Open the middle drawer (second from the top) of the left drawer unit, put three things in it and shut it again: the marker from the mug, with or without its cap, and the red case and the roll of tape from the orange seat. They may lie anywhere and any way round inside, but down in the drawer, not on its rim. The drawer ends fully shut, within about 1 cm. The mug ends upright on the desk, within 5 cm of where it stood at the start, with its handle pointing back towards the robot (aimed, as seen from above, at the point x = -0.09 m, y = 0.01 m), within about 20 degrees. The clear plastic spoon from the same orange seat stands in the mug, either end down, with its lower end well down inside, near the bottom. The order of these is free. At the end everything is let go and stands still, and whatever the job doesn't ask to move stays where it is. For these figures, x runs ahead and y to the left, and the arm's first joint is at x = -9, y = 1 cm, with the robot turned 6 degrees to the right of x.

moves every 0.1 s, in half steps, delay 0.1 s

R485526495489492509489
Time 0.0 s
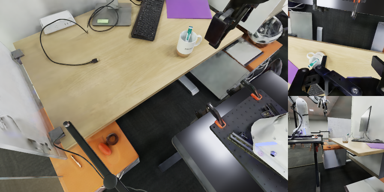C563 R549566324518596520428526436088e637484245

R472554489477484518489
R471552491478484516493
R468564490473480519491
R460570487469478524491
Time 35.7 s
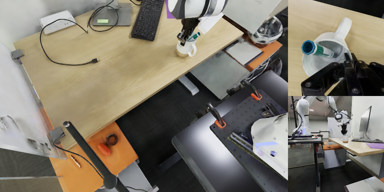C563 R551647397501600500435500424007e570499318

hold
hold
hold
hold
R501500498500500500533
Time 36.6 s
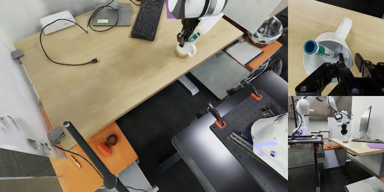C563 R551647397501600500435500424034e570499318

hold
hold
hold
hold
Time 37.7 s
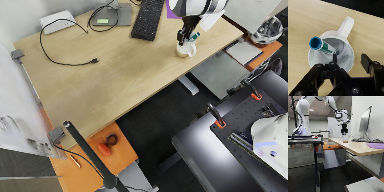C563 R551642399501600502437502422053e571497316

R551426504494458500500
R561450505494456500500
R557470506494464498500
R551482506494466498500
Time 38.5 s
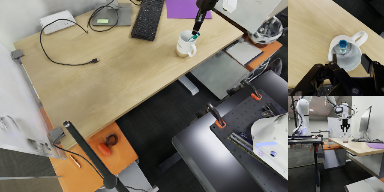C563 R562630403500600502466502406053e581489314

R520496502496476499500
R518498502496472499500
R520502504496468499500
R518500504496474499500
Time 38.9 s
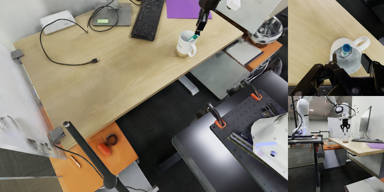C563 R565630403500600501477501403053e582489315

R513498504496484499500
R508496502496490499500
R504496501499494497500
R504494501
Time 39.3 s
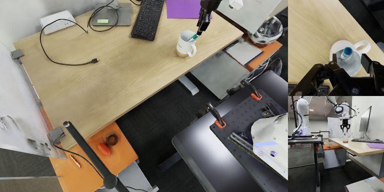C563 R566631404500600501485501401053e583489316

R504494501
R503494503
R503494503
R502496501
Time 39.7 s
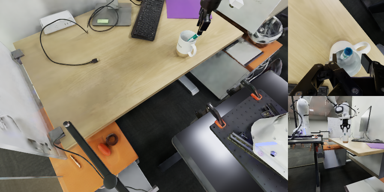C563 R567630404501600501488501401053e584489316

hold
hold
R496502499
hold
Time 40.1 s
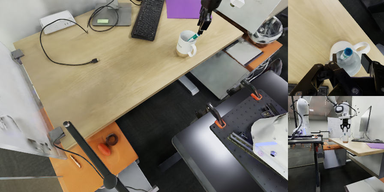C563 R567630404500600501487501401053e585488316

hold
hold
hold
R502518501498504499500
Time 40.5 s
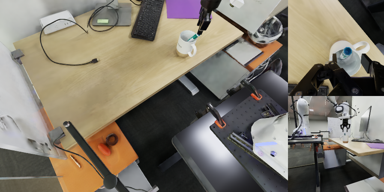C563 R567630404500600500487500401053e585488316

R502532501498506499500
R504542501500508500500
R503546503500508500500
R502544507502508501500
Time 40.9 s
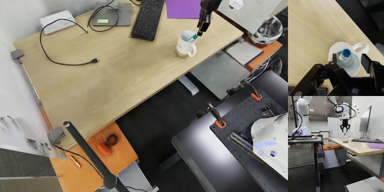C563 R567632402501600499485499401053e584489317

R501540511504508501500
R498536514504506501500
R498534514504506501500
R498534514506506502500
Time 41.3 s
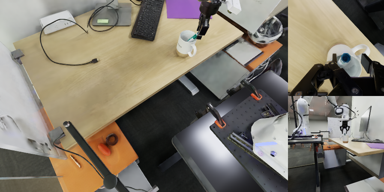C563 R568636402501600498482498402053e582491318

R498532514506506502500
R500526513506506502500
R500520513504504501500
R500516515
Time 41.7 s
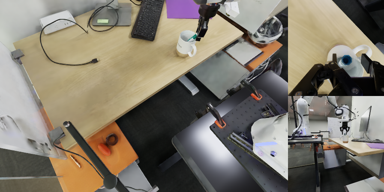C563 R568638402501600498481498402053e581492320

R498514514
R498514512
R499512510
R500510506
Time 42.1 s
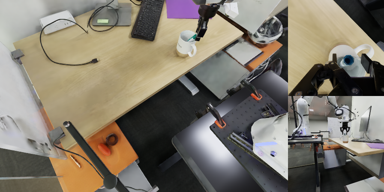C563 R567639403501600499479499402053e581493320

R501506504
hold
hold
hold
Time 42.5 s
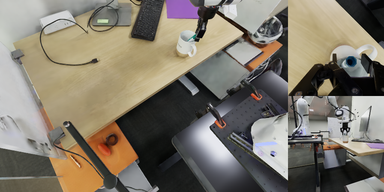C563 R567641403501600500479500402053e580494321

hold
hold
hold
hold
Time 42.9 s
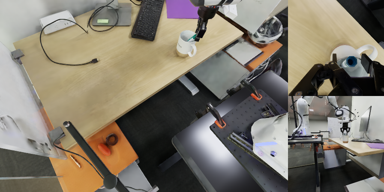C563 R567641403501600500480500402053e580494321

hold
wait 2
R501498498500500500460
R501498498500500500460
R501498498500500500460
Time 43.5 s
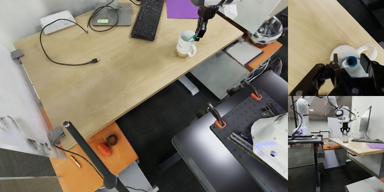C563 R567640404501600500480500402044e580494321

R501500496500500500462
R503502497500500500472
R504502495500500500481
R504502495500500500481
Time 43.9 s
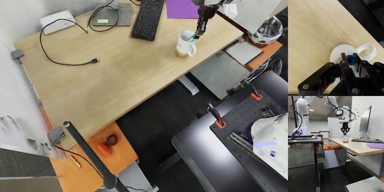C563 R567640404500600500480500402019e580494321

R503502497500500500481
R503502497
R503502497
R503502497
R503502497
R501472496
R501442496
R501404498
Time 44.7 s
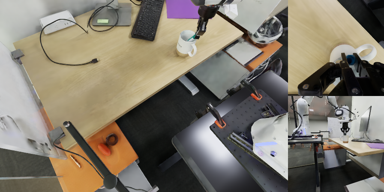C563 R567640404500600500480500402019e581493320

R499370497
R494346494
R491336489
R492378485
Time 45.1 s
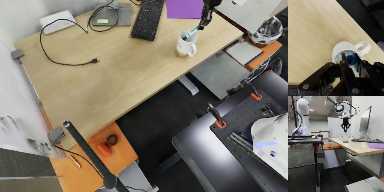C563 R568625405500600501482501402019e586487314

R495422484
R498462487499506497490
R501486490497506495490
R499492496498504493490
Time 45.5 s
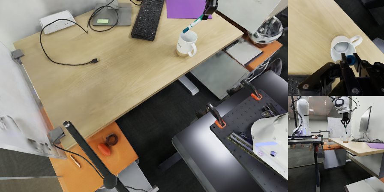C563 R567613404497600500482500402019e594482308

R498490499498504493490
R497488503500504494490
R498488506
R499490508
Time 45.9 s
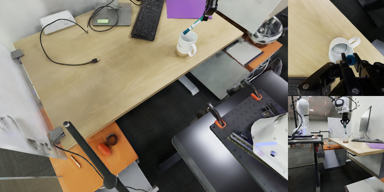C563 R567613403500600500481500402019e593482308

R500492506
R501496504
hold
hold
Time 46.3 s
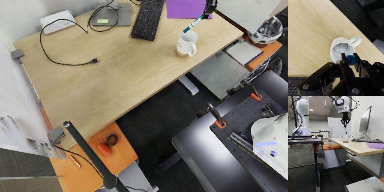C563 R567612403501600500480500402019e593481308

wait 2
R485508474504492495490
R470514448506482489490
R457520425509476486490
R460518435509480492490
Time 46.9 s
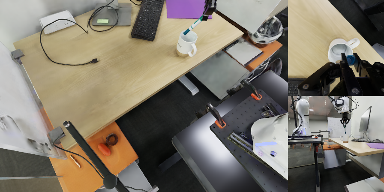C563 R566613400506600501485501401019e593481306

R459518430510478495490
R464518430512476495490
R463520421513474494490
R467514433511480497490
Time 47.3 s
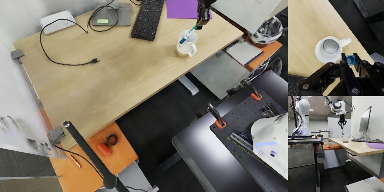C563 R560616391513599506497506400019e593480303

R464516430511478497490
R463518427511476497490
R457522419511472497490
R463518431508478501490
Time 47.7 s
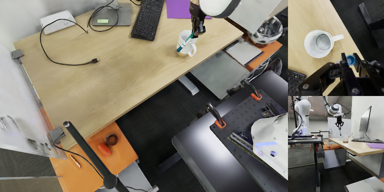C563 R554619381518598513510512401019e594479299

R460522428508476501490
R460524428510474501490
R455526418511470499490
R463522431508478502490
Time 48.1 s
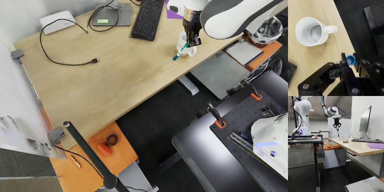C563 R549622372519596521524516404019e593478297

R460524428508476502490
R460526428508474502490
R454532420508470501490
R463528431506476502490
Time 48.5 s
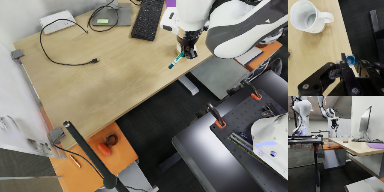C563 R543626362518594529537521410019e592478295

R461534431506476502490
R461538431506474502490
R457546423506470502490
R464542436504476501490
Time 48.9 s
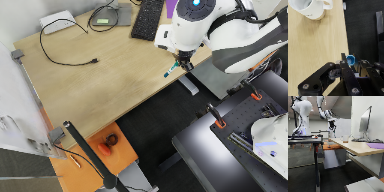C563 R537629353514592536549525417019e589479292

R463546433504476501490
R461550433504474499490
R455554425504470499490
R461548437503476499490e447522489
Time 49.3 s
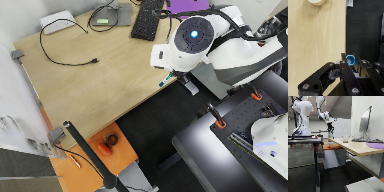C563 R531633343509591541560528425019e584480290

R459550438502474501490e441526487
R454554439502472501490
R454558435502470501490
R461554443500476500490
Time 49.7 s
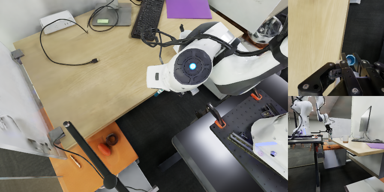C563 R526639334503589545570531436019e577483287

R459558438498476499490
R456562433498474499490
R452566428498470499490
R461560439498476499490
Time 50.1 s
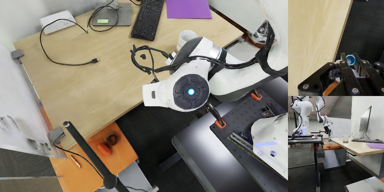C563 R520644325496588547578532446019e570487283

R461564437496476499490
R461566433496474499490
R458572428494472498490
R466564436494478498490e447548483
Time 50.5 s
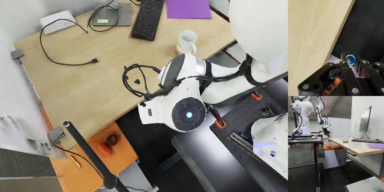C563 R513651317489587547584533458019e563492278

R466568435495476496490e446552485
R467572433493474496490
R466576430493472496490
R474568443493478496490
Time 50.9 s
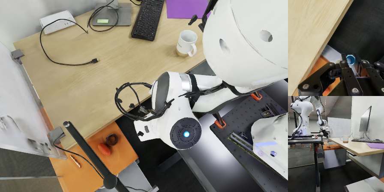C563 R507657307483587545589533470019e557498274

R475572440491478495490
R475576433491476495490
R474580424489474494490
R482572433489478494490
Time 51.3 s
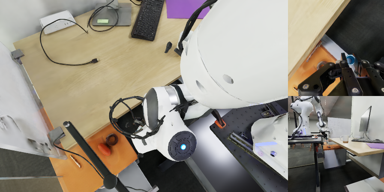C563 R502665300477588543593533482019e552504272

R486578432488478492490
R489582429488474492490
R487588422486472491490
R494578433486478491490
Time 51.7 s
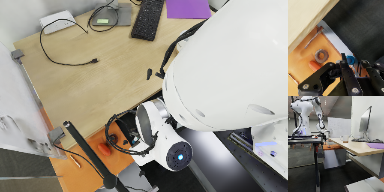C563 R497672291472588538594532494019e547511270

R496582434484478491490
R499586432485476489490
R500592429483474488490
R505582439485480489490e466568529
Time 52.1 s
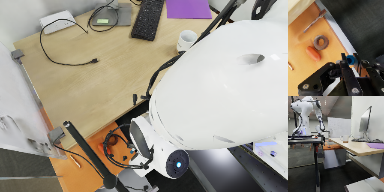C563 R493681282468589531595532506019e543518268

R508586437483480488490e466572533
R508590437483478486490
R504594434485474487490
R508584442487478487490
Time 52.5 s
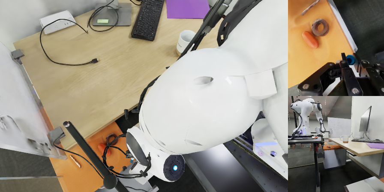C563 R491690274467591524594530516019e539527270

R509588438487476487490
R513592435487474487490
R511598432485472487490e477596532
R514586444487476487490e481586532
